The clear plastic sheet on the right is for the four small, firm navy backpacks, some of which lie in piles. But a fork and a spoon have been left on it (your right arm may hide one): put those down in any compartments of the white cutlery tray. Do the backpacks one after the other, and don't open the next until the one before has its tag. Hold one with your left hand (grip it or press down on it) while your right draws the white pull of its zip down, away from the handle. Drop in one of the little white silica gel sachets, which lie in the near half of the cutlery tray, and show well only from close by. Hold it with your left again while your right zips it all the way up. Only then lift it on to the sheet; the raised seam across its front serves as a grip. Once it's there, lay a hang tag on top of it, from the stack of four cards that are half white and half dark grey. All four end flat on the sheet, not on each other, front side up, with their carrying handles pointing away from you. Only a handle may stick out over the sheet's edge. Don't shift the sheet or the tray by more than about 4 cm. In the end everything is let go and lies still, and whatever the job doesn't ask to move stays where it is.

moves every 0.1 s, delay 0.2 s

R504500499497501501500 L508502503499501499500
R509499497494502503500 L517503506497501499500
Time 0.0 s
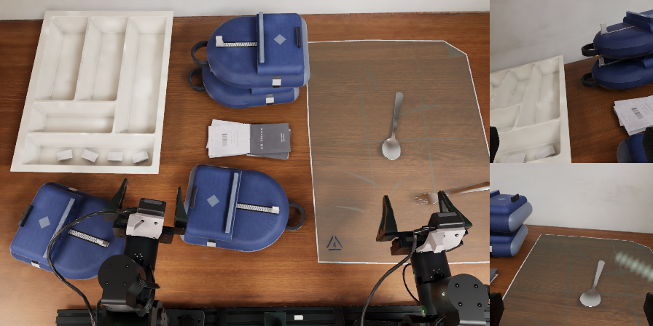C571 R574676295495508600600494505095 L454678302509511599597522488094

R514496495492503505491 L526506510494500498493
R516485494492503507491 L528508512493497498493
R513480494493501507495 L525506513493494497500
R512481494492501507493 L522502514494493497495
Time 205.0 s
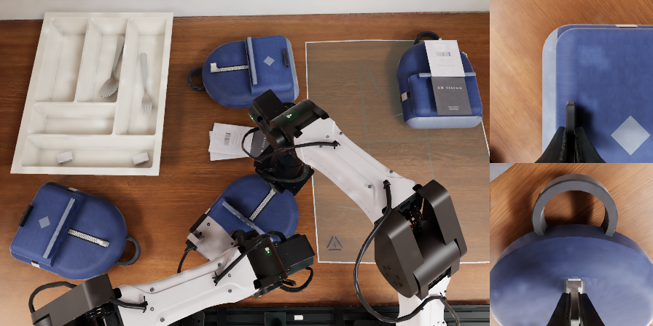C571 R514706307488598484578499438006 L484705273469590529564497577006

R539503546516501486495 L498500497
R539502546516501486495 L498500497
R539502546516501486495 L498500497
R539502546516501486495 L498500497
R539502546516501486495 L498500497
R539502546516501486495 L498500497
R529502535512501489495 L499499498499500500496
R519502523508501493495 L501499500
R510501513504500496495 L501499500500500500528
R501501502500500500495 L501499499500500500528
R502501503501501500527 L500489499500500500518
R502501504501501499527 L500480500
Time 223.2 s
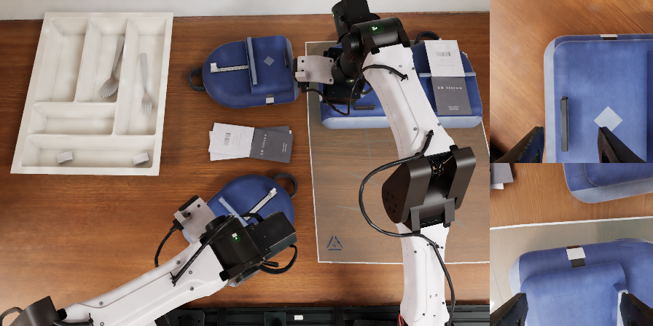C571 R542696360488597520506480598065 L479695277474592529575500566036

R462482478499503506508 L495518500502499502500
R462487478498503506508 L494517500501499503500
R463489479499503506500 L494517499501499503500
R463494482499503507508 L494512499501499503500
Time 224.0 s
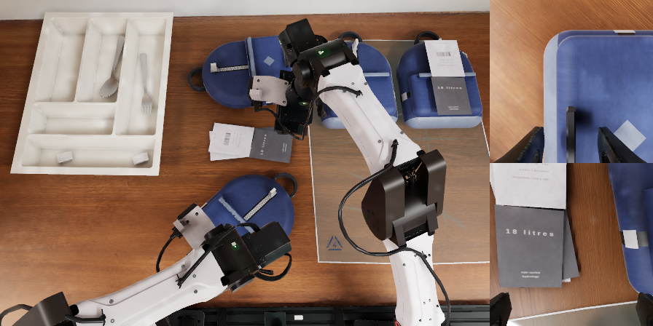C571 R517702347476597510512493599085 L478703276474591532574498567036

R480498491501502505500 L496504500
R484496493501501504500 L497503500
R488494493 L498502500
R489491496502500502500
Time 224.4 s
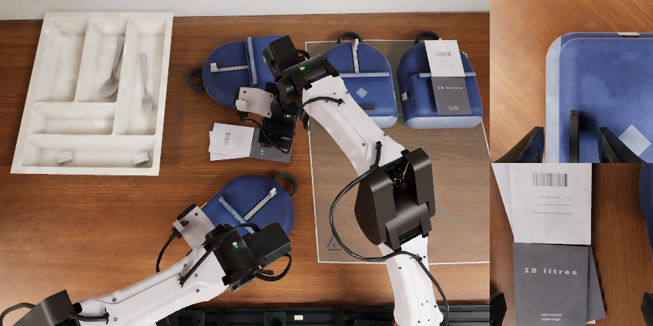C571 R509708343471595506515498599091 L477704276472591532574499568036

R491492496
R491491498503499501500
R492493498503499501500
R492495497
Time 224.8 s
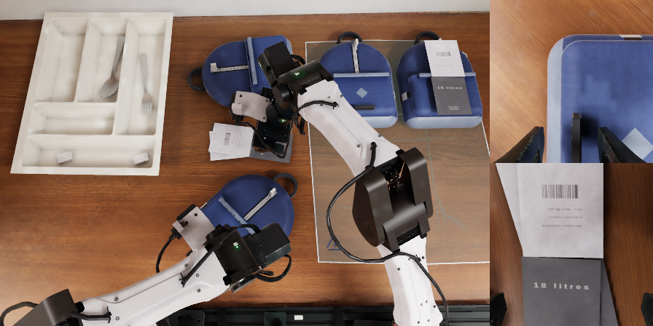C571 R506710342468595505517500599091 L477704276472590532574499568036

R493496497502499501500
R493494497
R495492499
R496492499503499499500
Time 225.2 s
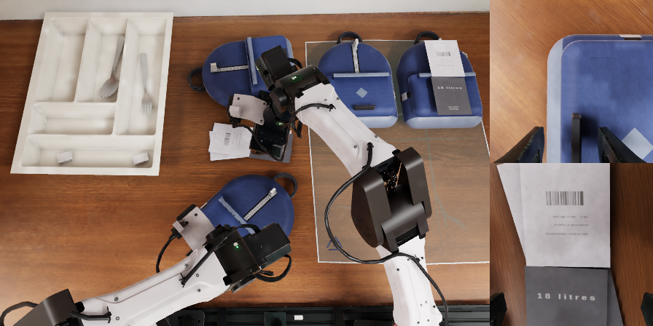C571 R504712341467594505517501598091 L477704276472590532574499568036

R497491499503499499500 L500500500499501500464
R498491500503498499500 L500500500499501500464
R498491500503498499500 L500500499499501500489
R498491500503498499500
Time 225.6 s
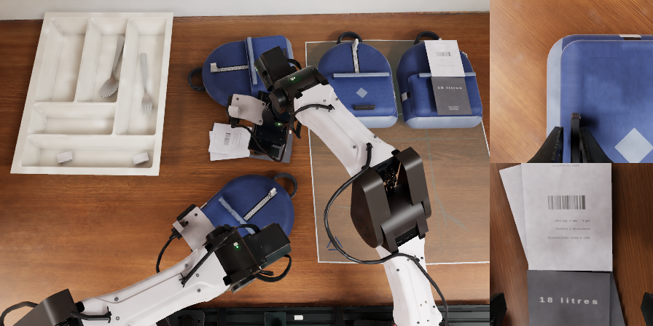C571 R504712340466594504518502598091 L477704277472590533574498568009

R498491501503498499500
R499492501503499499500
R501491503503499499500
R502492503503500499500
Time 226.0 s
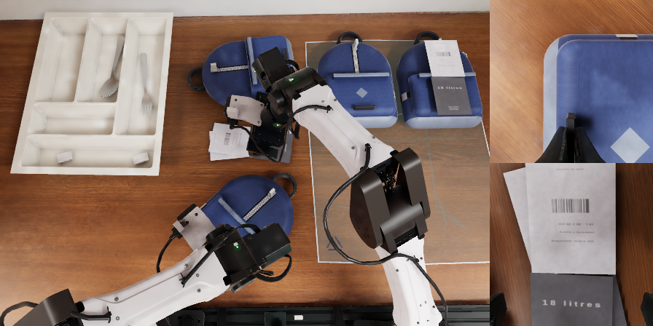C571 R503712340466594504517502599091 L477704277472590533574498568006

R502492503
R501494502
R501497501
hold
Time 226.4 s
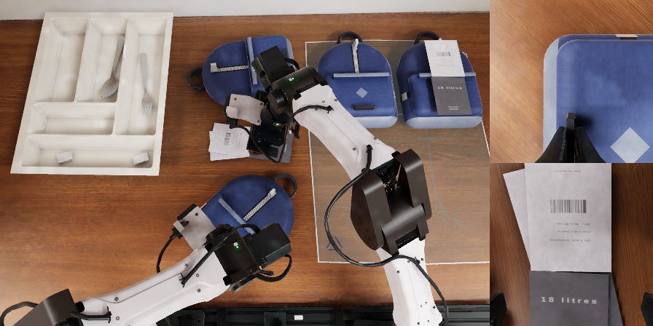C571 R503710340467594506517500599091 L477704277472590533574498567006

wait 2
R496508499
R493514498
R492520498
R494526495
R497528495497501499500
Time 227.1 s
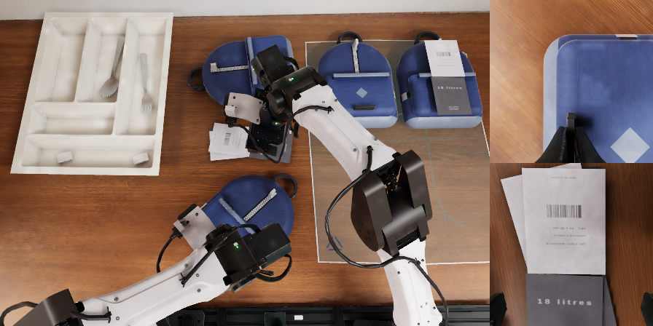C571 R502709341466594508516497599091 L477704277472590533574499567006

R499528495497502499500
R499528495496502498500
R500526494495502498500
R500527495496502498500
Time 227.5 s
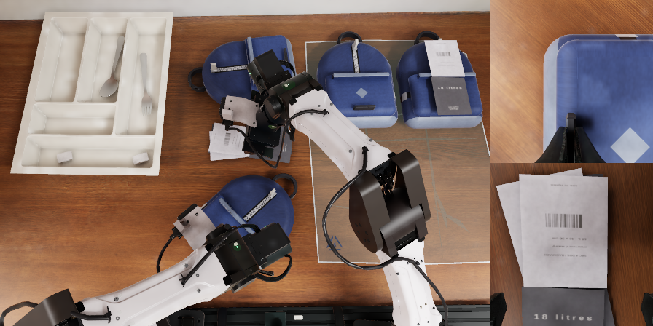C571 R500712341465593510516495599091 L477704277472590533574499567006

R500530495496502498500
R502532494495502498500
R502530493494502498500
R502528494494502498500
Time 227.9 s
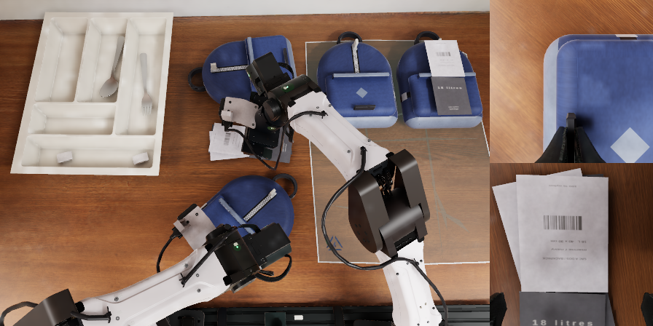C571 R500713342465593511516494599091 L477704277472590533574499567006

R502527494495501498500
R502527494495501498500
R502527494495501498500
R502527494494501498500
R502524494495501498500
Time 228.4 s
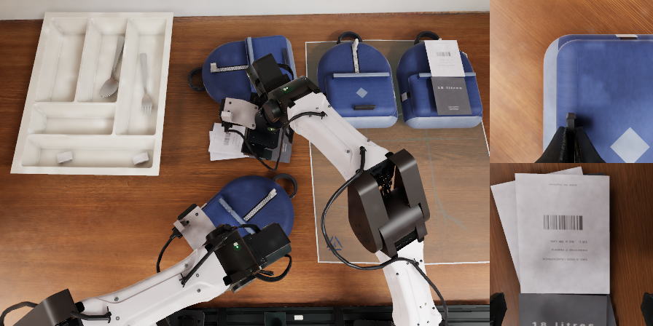C571 R500714341465593511516494599091 L477704277472590533574498567006

R501516495496501499500
R500505498
hold
R498498501
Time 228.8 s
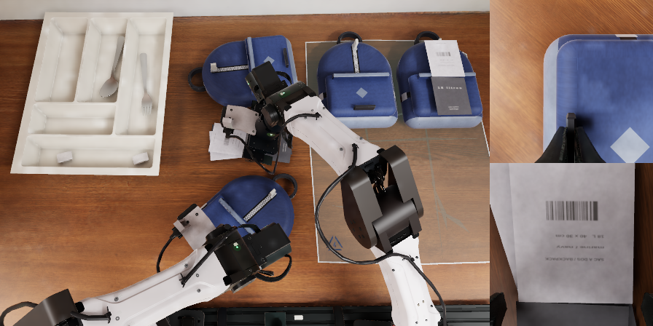C571 R501721340467594507517499599091 L477704277472590533574498567006

R498499500
R498498501
R498498501
R498498501
R499499501
R499498501
R499498501
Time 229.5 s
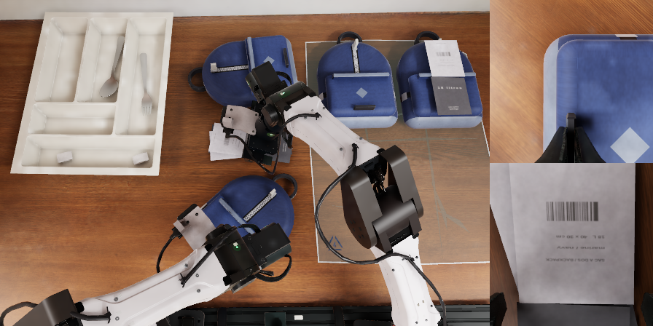C571 R500721340467594507517499598091 L477704277472590533574498567006

R499499501
hold
hold
hold
hold
R499499501
R499498501
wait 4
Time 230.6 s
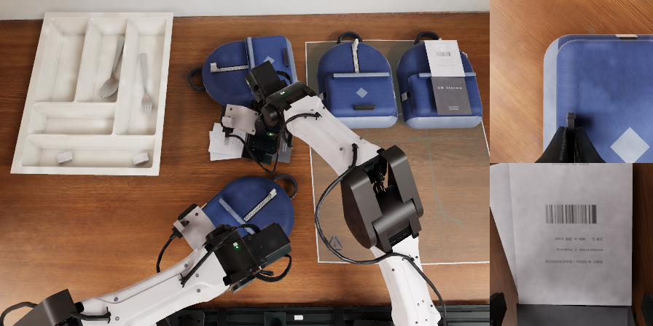C571 R500720340467594507517499598091 L477704277472590533574498567006

R500500500500500499477
R501500500500500499477
R501501500500500499488
R502501499
R502501499
